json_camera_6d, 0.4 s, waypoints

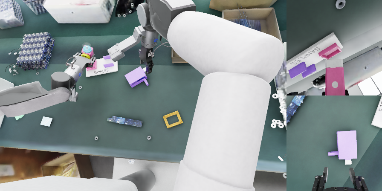R 7 -123 707, -6 43 90, -38 -84 38, 48. L -262 -186 786, 8 -62 78, -95 -29 -13, 42. Camera 737, -18 -33 -92
{"right": {"position": [0.007, -0.123, 0.707], "rotation": [-0.924, 0.319, -0.213, -0.379, -0.843, 0.382], "gripper": 0.048}, "left": {"position": [-0.262, -0.186, 0.786], "rotation": [-0.312, 0.728, 0.610, -0.947, -0.293, -0.135], "gripper": 0.042}}

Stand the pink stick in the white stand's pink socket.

{"right": {"position": [0.007, -0.114, 0.715], "rotation": [-0.764, 0.588, -0.266, -0.645, -0.694, 0.319], "gripper": 0.048}, "left": {"position": [-0.281, -0.187, 0.792], "rotation": [-0.006, 0.778, 0.628, -0.999, -0.026, 0.023], "gripper": 0.029}}
